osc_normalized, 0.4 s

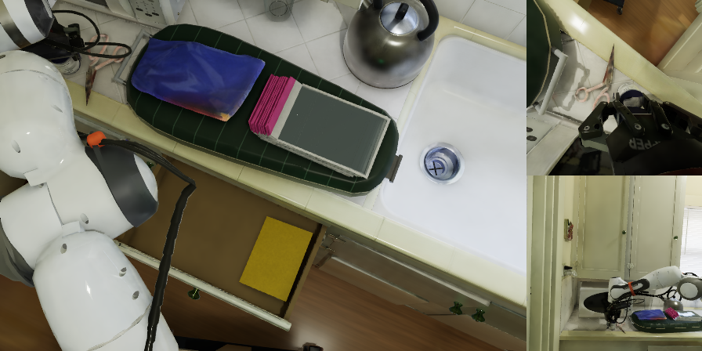R 666 426 38, 0 0 -100, -28 96 0, 50. Camera 171 -82 997, 28 3 -96, 12 -99 0

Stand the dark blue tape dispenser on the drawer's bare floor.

[-0.025, 0.001, 0.134, 0.000, 0.000, 0.000, 0.78]
